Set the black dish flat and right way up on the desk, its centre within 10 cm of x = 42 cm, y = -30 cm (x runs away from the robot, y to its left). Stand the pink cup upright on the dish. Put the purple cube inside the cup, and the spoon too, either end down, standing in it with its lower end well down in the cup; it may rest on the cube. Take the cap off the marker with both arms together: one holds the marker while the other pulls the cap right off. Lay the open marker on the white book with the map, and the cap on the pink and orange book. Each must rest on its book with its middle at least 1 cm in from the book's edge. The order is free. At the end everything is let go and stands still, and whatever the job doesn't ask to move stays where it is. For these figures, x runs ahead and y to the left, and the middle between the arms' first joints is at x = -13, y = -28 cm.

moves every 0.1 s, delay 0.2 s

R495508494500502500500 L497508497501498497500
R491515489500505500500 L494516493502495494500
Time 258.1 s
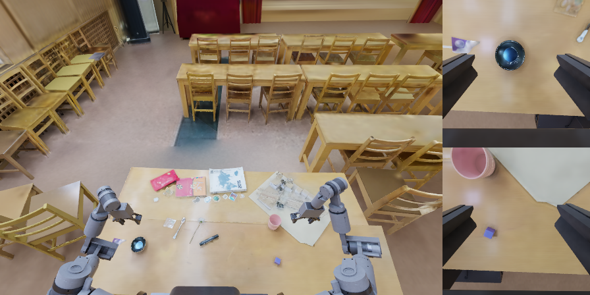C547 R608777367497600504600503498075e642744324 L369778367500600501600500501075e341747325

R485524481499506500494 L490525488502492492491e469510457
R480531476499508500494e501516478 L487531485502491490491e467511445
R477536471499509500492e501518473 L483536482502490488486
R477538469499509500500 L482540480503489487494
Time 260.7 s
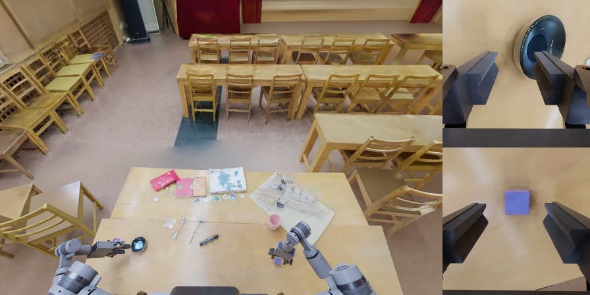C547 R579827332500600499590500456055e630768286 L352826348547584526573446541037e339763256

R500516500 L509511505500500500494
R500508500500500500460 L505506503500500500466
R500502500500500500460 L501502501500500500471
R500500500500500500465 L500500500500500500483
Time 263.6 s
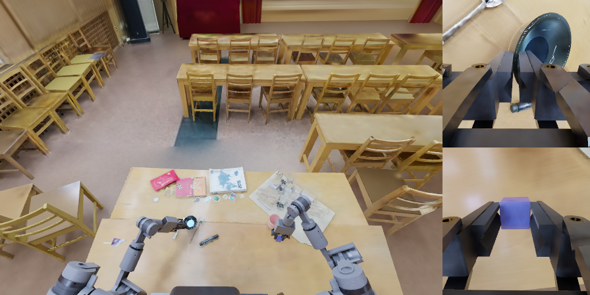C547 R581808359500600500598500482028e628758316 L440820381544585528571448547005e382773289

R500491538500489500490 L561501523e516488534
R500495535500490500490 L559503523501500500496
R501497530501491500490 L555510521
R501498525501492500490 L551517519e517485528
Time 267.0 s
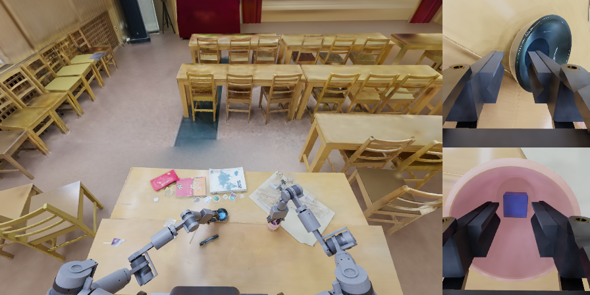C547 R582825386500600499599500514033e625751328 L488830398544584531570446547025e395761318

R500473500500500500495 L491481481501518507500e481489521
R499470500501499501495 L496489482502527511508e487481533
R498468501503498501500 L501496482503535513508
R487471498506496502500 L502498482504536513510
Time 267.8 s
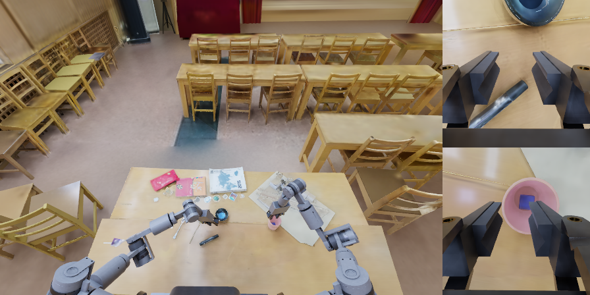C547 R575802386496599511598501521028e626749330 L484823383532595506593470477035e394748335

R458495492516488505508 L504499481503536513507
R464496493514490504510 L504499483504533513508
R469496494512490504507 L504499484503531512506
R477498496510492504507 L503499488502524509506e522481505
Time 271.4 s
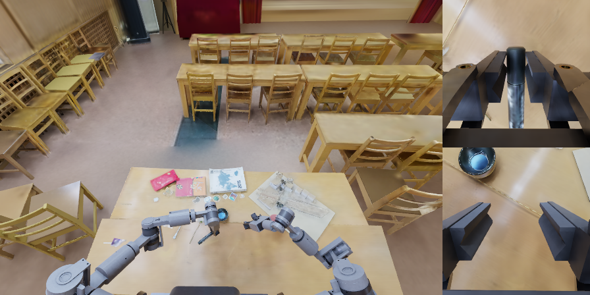C547 R533799378474585546587500549048e617761316 L481820372500600500572500430019e411730346

R443501484504499502500 L470489515500463500490
R442501484503499502500 L469490515500462500490
R442502484503499502500 L470490515500462500490
R442502484504500503500 L470490515500463500490
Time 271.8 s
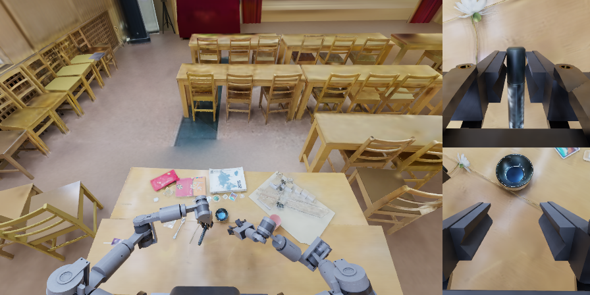C547 R512800372472582550587500549048e600764315 L470816378500600500597500475019e401731348

R442502484504500502500 L472491514500466500490
R442501483504499502500 L475492513500469500490
R447500485504499502500 L482494509500477500490
R452501486503499502500 L487495507500484500490
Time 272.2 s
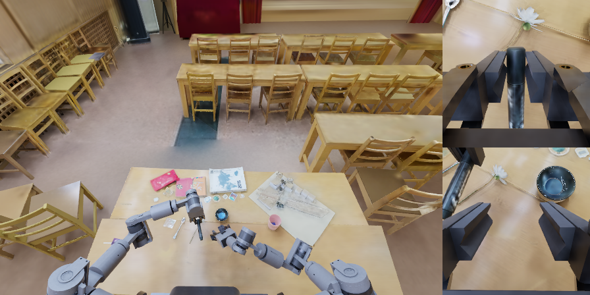C547 R487801366469578555587500549048e582765311 L458812384500600500595500530019e393732349

R463500490 L494497504500493500490
R473500492501500501500 Le500504497
R487500496e492494506 Le501504497
R497500499e500496509
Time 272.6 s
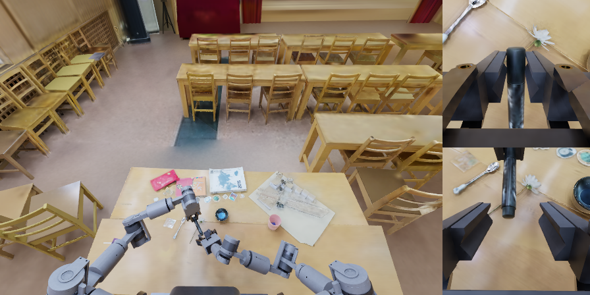C547 R468801361467575558587500549048e568763308 L453810387500600500587500549019e390733349

hold
hold
hold
R497507506
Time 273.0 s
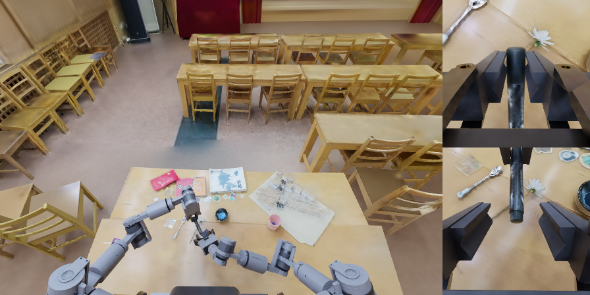C547 R467801361467574558587500549048e566761309 L453810387500600500587500549019e390734349

R494514512
R492517514501500500495
R492517515501500500495e499493512
R493516514500500500493e498492515
R493514513
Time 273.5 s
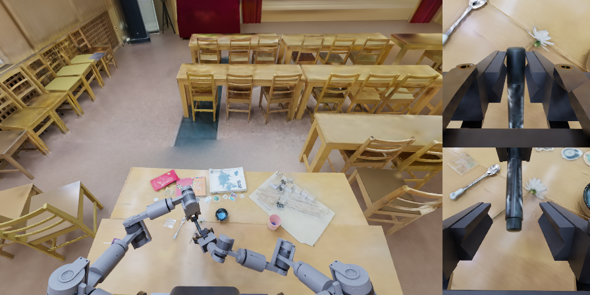C547 R465807366467574558587500549046e566761310 L453810387500600500587500549019e390734349

R496507507500499500460
R499501502500500499460
R499500500500500500473
R500500500500500500482
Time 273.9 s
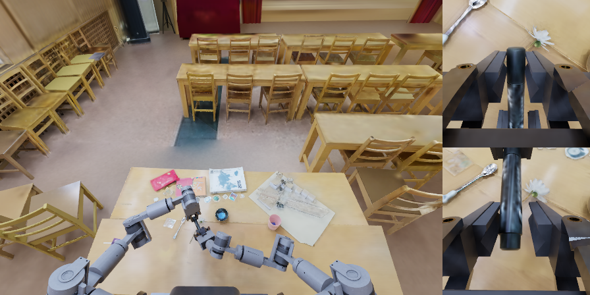C547 R462812370467574558587500549023e566759314 L453810387500600500587500549019e390734349

R501500500500500500482
R500500500500500500482
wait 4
L497500504
L495500507
L495500509
L495500510
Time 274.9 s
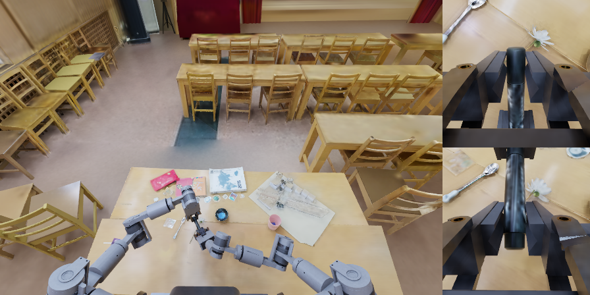C547 R462812370467575558587500549019e565759314 L453810387500600500587500549019e390733349

L492500512
L492500513
L491500516
L490500518
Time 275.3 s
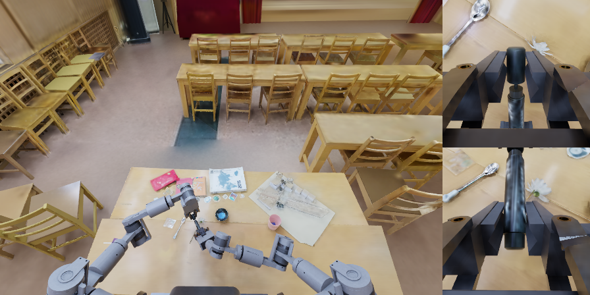C547 R462812370467575558587500550019e565759314 L450810392500600500588500548019e389732350

L495499510
L499499502
hold
hold
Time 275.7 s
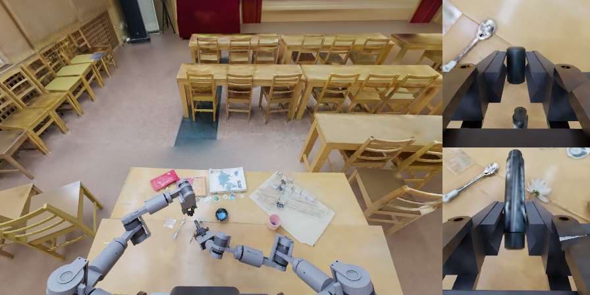C547 R462812370467575558587500550019e566759314 L446811397499600500587501549019e388730351

R508500511 L497502507503503500490
R516500521500501500490 L494503515505507500490
R526501534500502500490 L491504522507509501490
R533501544500503500490 L489504526508511502490
R536502549500503500490 L485505532509513502490
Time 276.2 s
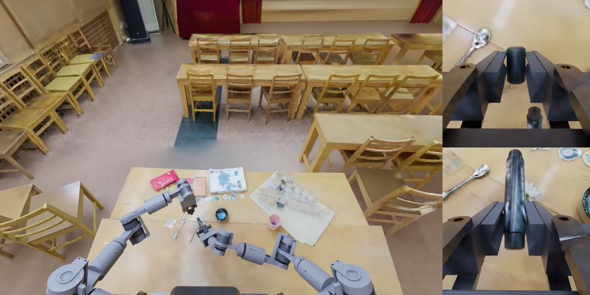C547 R467812376468575558587499549019e570758317 L445811401500600505591498542019e386730351

R538502552501503500490e530492524 L483507537510515501490
R539501552500504500490 L483507539511516501490
R539500552500503500490 L483507540512516502490
R539501551500503500490 L482507539512516502490
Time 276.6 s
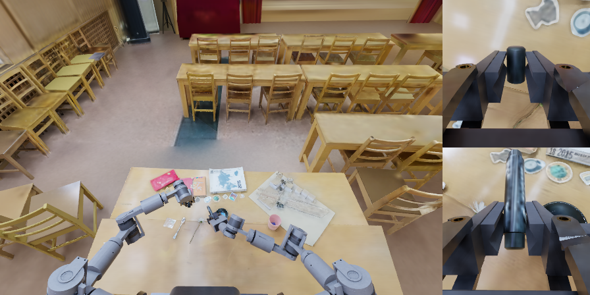C547 R483813397471574560589499545019e581756325 L440813416501598519598495520019e381730352

R539501551500503500490 L482507539512516501490
R538501551500503500490 L483508537511516501490
R539501552500504500490e514492510 L484508534511515502490
R538500552500504501490e511492509 L487509528508510501490
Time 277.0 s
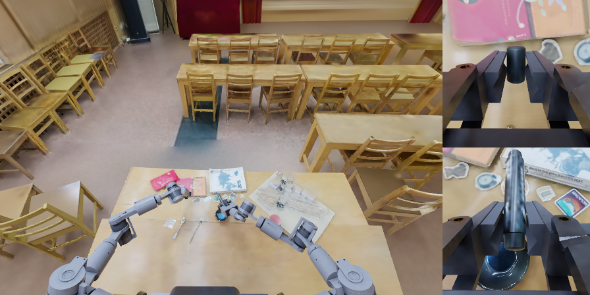C547 R499814418473575561591498541019e591752333 L433816433506593536600496493019e373731350

R538501551500503501490 L489510523504506501490
R536501548500503500490 L492511519503504500490
R535501547500504500490 L493514516502502500490e509505498
R528507538 L494515514e514504499
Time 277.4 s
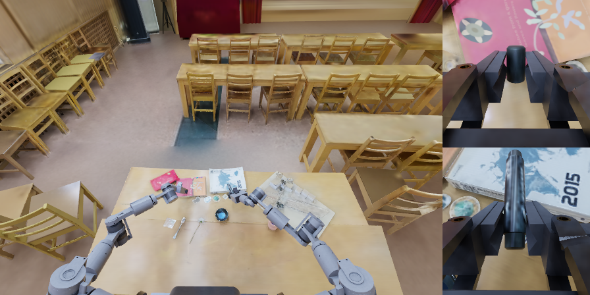C547 R516815440476575562593498537019e596747338 L426821445510589545598500478019e369732349

R521511529 L497515511
R516517522e490498500 L498511508
R513520518e486500499 L498507505
R507516511 L500505503
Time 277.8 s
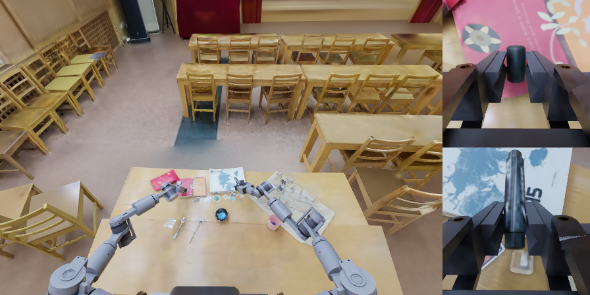C547 R528818456478575563594498535019e596743343 L424827451510588546597501477019e374733349

R503510505 L500505503
R501507503 L500506502
R501508502 L499506501
R500505501500500501516 L500503500500500500516
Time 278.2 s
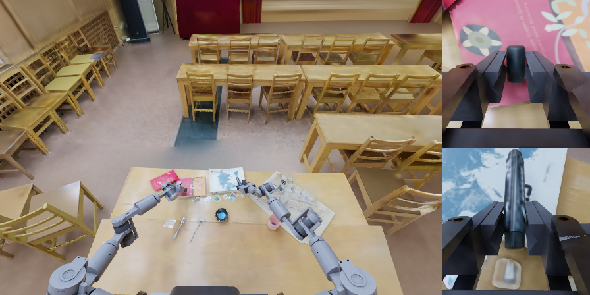C547 R531825460478575563594498535019e591742343 L423829452510588546597501477019e376733349

R499501500500500501516 L500501500500500500516
R500500500500500500514 L500500500500500500515
L500500500500500500505
hold
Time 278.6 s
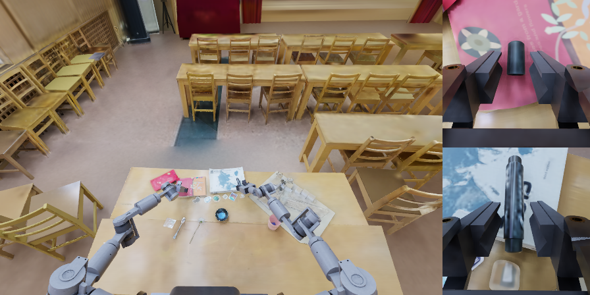C547 R531826460478575563594499535031e590742343 L424830453510588546597501477031e378733349

hold
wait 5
R502488496 L500490499
R503475492 L499481497
R511467480499497497500 L499474491498501500500
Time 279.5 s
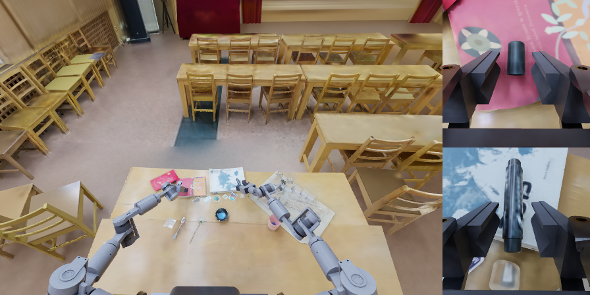C547 R531825460477575563594500535033e592742342 L424829453511588546597500477033e377732350

R517461469497494494500 L498468487497502501500
R527473458493487490500 L499474478495502502500
R533485450491482487500e537498496 L499484468493502502500
R536488446490482486500e533497496 L500495458490502503506
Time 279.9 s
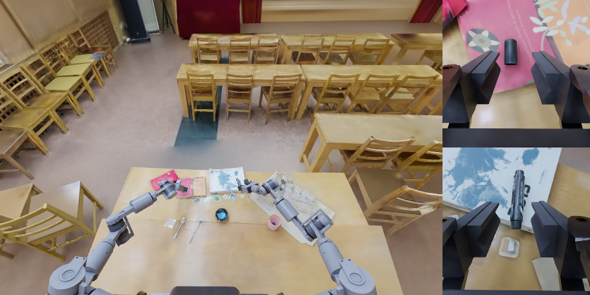C547 R535810449477578558590495543033e605743341 L425819447511590542597501474033e370730351

R534488445490482486500 L501502451487503504506
R534488447490482486500 L502504450487503504508
R534488447490481486500 L503504452487503504505
R534487446490481486500 L502505451486503504506
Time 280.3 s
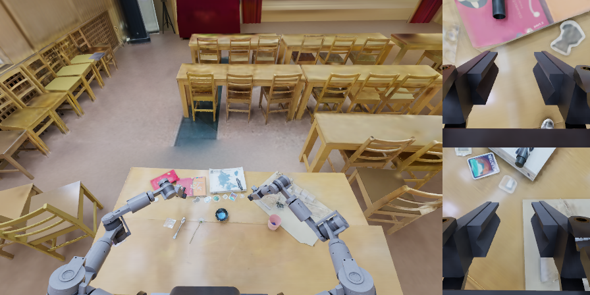C547 R550805425481590539573486567033e620741341 L424817429507596527596501471038e366728351

R534487447490482486500e513493500 L502505451486503504500e509506498
R534488447490481486500e509496499 L503507453489502503505e505511494
R533490445489480486500 L503509455492502502500
R531498449492486490500 L502511461495502502500
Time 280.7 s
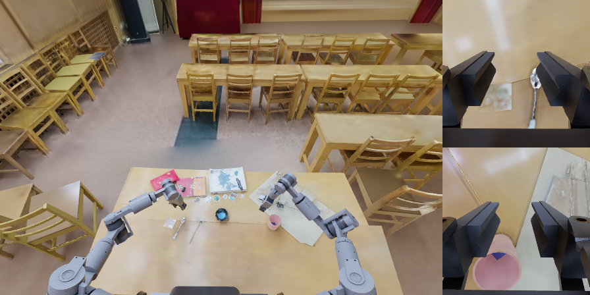C547 R564800402493598520546485588033e628737341 L425818408502600508594501467043e368730350

R529506454496492494500 L501513467497500501500
R522510465498496497500 L501512475
R515512477e515511482 L501510482
R508507489e506508489 L499505492
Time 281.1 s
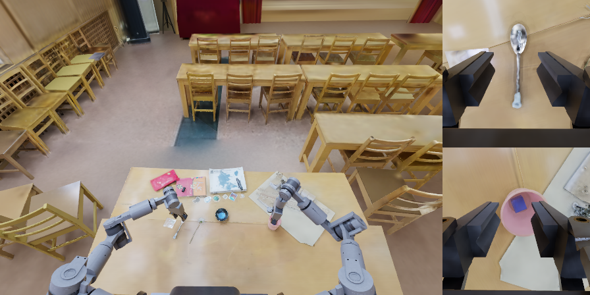C547 R576800381503599510527489596033e634737338 L427823392501600500594499465044e367734347

R502503496 L499501498
hold
hold
hold
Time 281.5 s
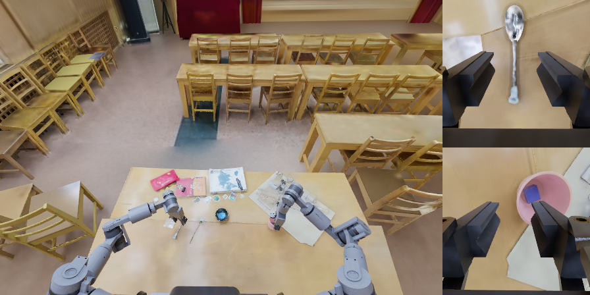C547 R579803376503600509526491596033e638739334 L427825388501600499594499465044e365737345

R501507501 L500510500
R501514502 L499519500
R501517503500500500495 L499520500500501501500
R501519503500500500495 L500519500
R501519503500500500494 L500514500
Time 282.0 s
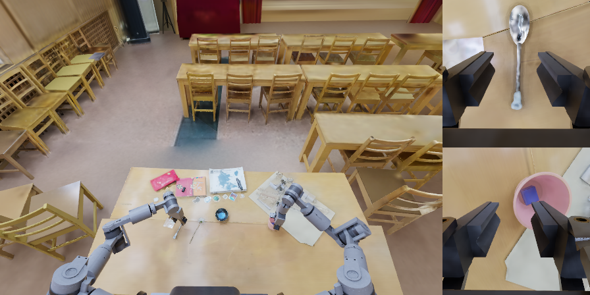C547 R579806377503600510526490596033e638740333 L426829389500600500594500466044e366738344

R501518503 L499510499
R500516502 L500509499
R500515502 L500509500
R500509501500500500473 L500505500500500500460
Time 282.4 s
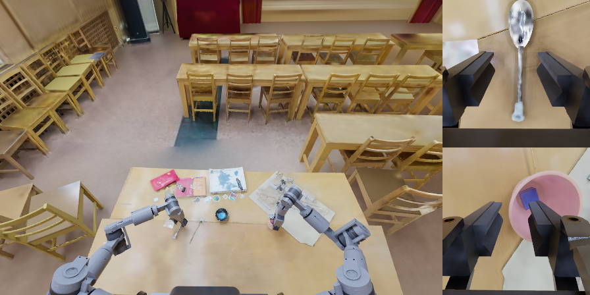C547 R580813379503599510526490596027e638742331 L425835389499600500594501465044e367739343

R500502500500500500473 L500501500500500500460
R500500500500500500486 L500500500500500500468
L500500500500500500488
L500500500500500500495
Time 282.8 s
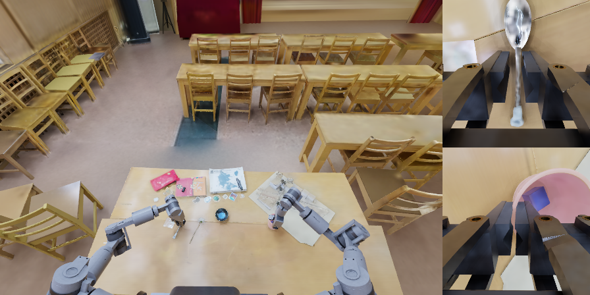C547 R580816379503599510526490596003e638743330 L425837389499600500594501465010e368740343

L500500500500500500495
L500500500500500500495
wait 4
R497488501 L502490501
R494476502 L505481502
R481467506500498500497 L510471504502501498495
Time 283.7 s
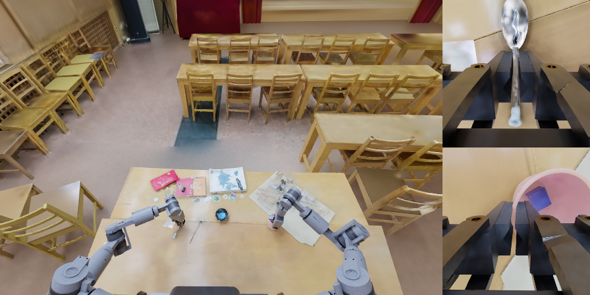C547 R580816379504599509526490596003e636742332 L426836388499600500594501465006e367739343

R470461508500495500497 L515464506503502496495
R455474511501484501497 L522462509507503491495
R444488515501474501497 L528461511511505486495
R439496515500473500497 L532461513514506483495
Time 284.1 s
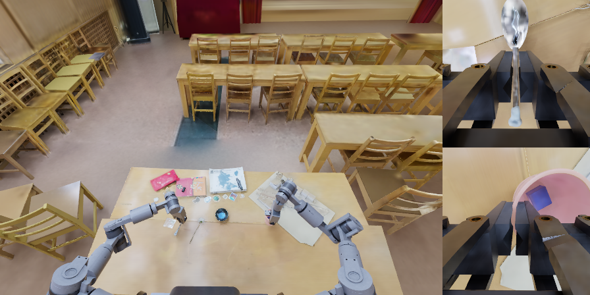C547 R567802383502599510514489598003e627739340 L434821391507600505592496461006e364737344

R438499515500475500497e447498515 L533463513515506481495
R439501514500475500497e446499510 L533465512515507481495
R439501514500475501497 L533466512514507481495
R443501513500477501497 L530470511513505483495e485515478
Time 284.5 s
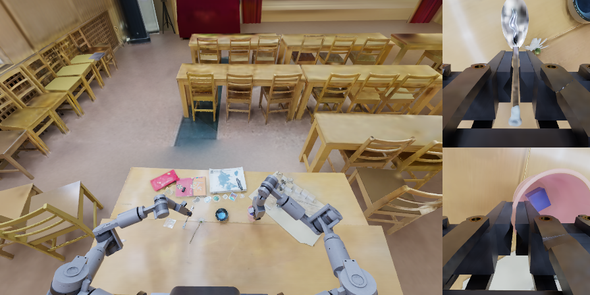C547 R545802388499600509478491597003e610736347 L446807396532592522586482452006e354739340

R448500512500479500497 L525473510512504485495e490516479
R460499509500484500497e459496499 L519480507509504488495
R471499507500489500497e467501494 L514486504506503491495
R485501502500495500497 L507493502503501496495
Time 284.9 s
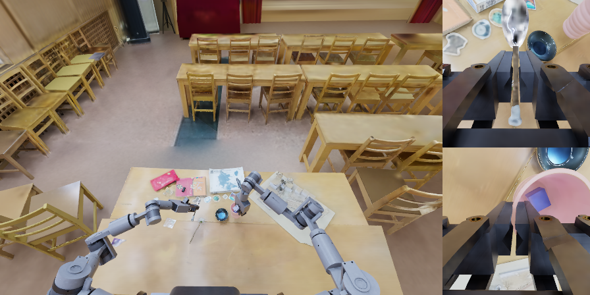C547 R522802394495600508447490584003e591732351 L459794400555576534576472441006e348743332

R497500500
hold
hold
hold
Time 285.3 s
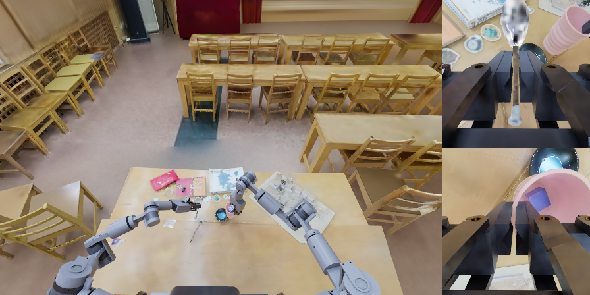C547 R517803394495600508440491580003e583732350 L462791401560571536573470438006e346745330

R488501502
R477502503
R468503504
R463504505e457493489
R473508503e466500487
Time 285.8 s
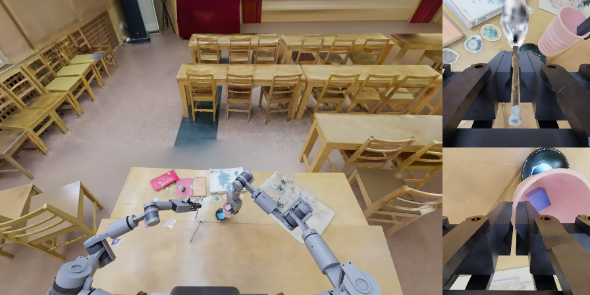C547 R511803396494600508441491580003e578730349 L462791401560571536573470438006e346745330

R485514500
R494514500
R498512500
R500510500
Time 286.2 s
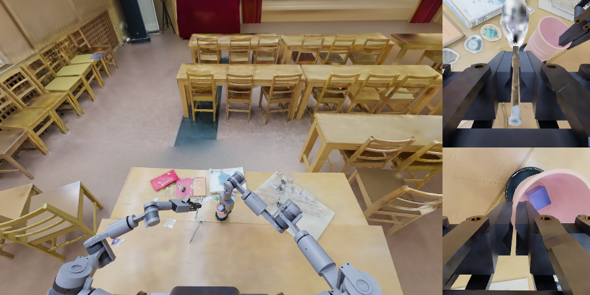C547 R501808397495600508441491580003e566729346 L462791401560571536573470438006e346745330

R500509500
R500505500e496506494
Re497505495
hold
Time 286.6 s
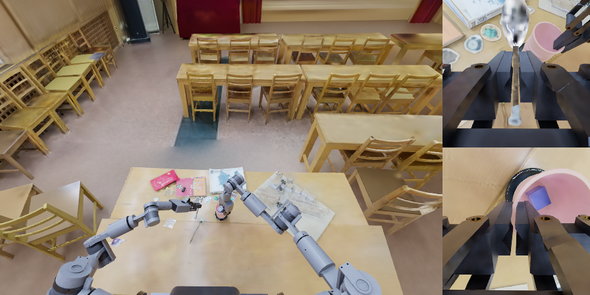C547 R501811398494599508441490580003e565730345 L462791401560571536573470438006e346745330

hold
hold
R500502500 L508497507501499494495
R500503500 L517495515502498488495
R500502499 L526493522503497481495
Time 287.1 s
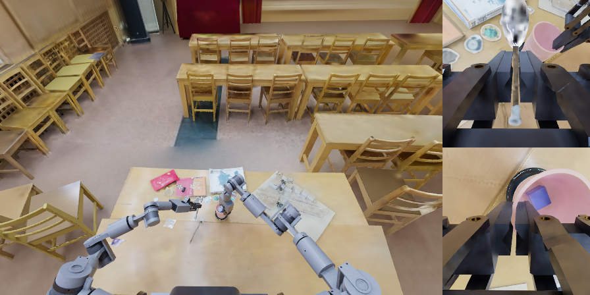C547 R501811398494599508441490580003e564731344 L462791402561570537572469438006e347746329

L533490529504495476495
L537490532504494474495
Re497504495 L540488533505495472495
Re496505494 L533493525504496476495
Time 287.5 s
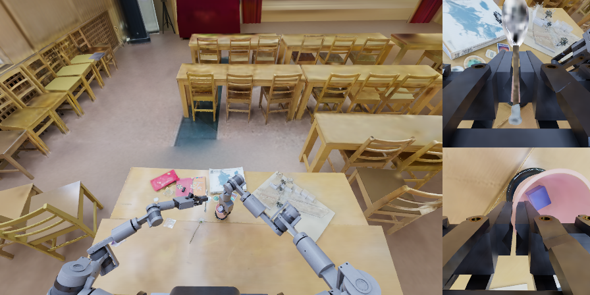C547 R501811398494599508441490580003e564731343 L474787413576547544564453440006e350751325

L526496516503496483495
L514495510502497490495e504472533
L506506499506500498495e505490513
L508516489509501501495
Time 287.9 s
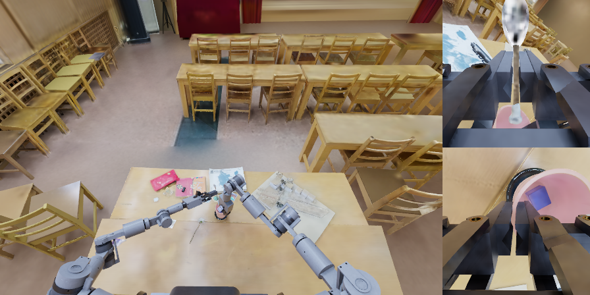C547 R500811398494599509441489580003e563731342 L488785421584519550550438440006e356747332

L509520486509502501495
L509521485509502501495
Re496504495 L506523489509501503495e515512492
Re496504494 L503524492509501502495
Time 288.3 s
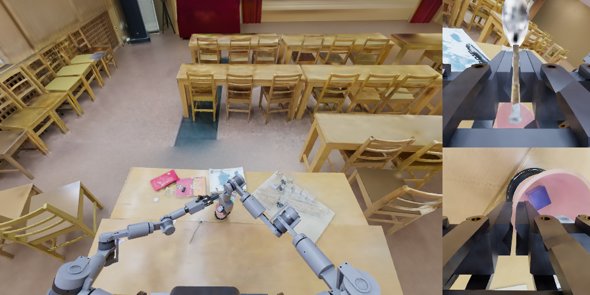C547 R500811398494599509441489580003e562732342 L491792418585513551549445432006e360747334

L503522493509501502495
L502520494508501502495
L501512496504500501514
L501502498501500500505
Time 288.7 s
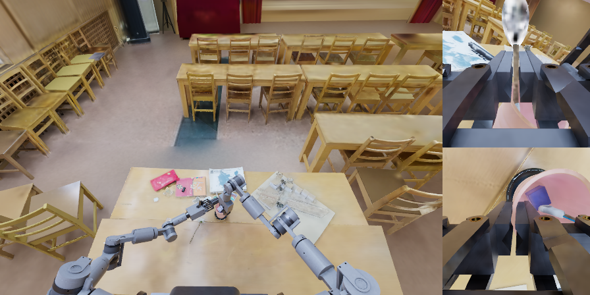C547 R500811398494599509441489580003e561732341 L492801416585508552550457425006e367750332

hold
hold
hold
hold
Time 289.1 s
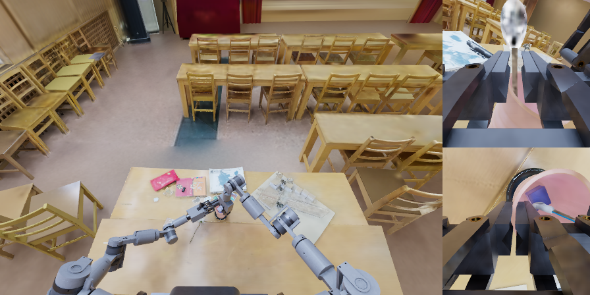C547 R500811398494599509441489580003e561732341 L492803414585508552550459424011e369752331

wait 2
L499501502500500500509
L498502503500500500509
L498501503500500500515
L498501503500500500511
